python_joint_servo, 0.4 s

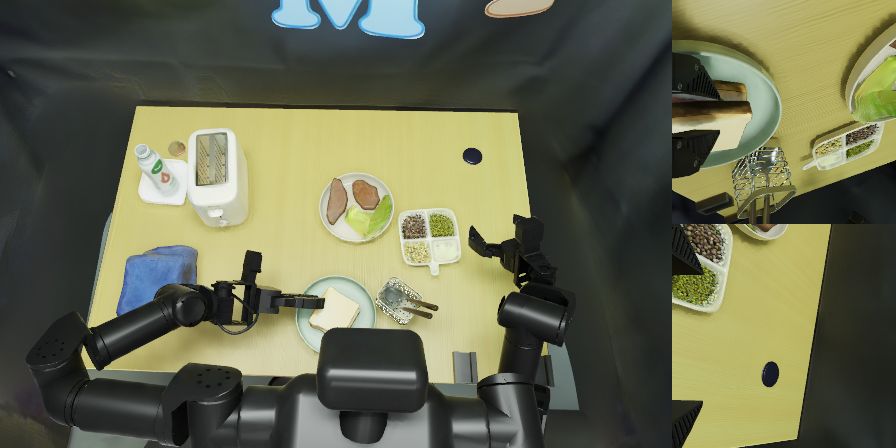R joints 5 -14 -20 -140 12 73 49, 481 -329 132, 78 24 -58, 29 -96 1, 108. L joints -43 85 -76 -128 109 26 -7, 276 104 64, 11 -81 -58, -32 -58 75, 29. Camera 14 31 1256, 37 2 -93, 3 -100 -1
right.servo_j([0.081, -0.239, -0.343, -2.440, 0.209, 1.276, 0.860])
right.gripper.move(0.108)
left.servo_j([-0.742, 1.482, -1.335, -2.235, 1.906, 0.458, -0.120])
left.gripper.move(0.029)

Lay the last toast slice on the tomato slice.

left.servo_j([-0.864, 1.623, -1.223, -2.328, 1.974, 0.613, -0.067])
left.gripper.move(0.030)
